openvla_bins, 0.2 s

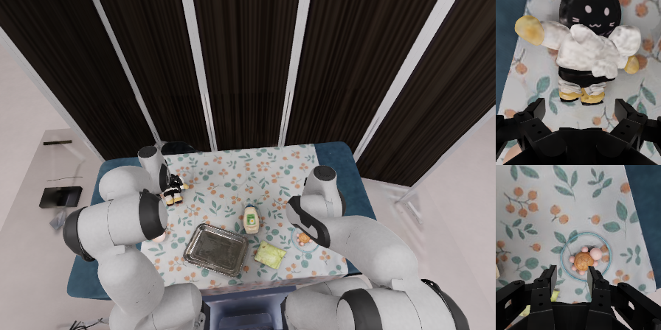R 243 207 1097, 1 56 83, 95 27 -19, 38. L -371 134 1249, 0 56 83, 89 -38 25, 85. Camera 1201, -1 -56 -83

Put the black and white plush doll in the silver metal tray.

128 128 128 128 128 128 114 129 137 142 128 128 128 254
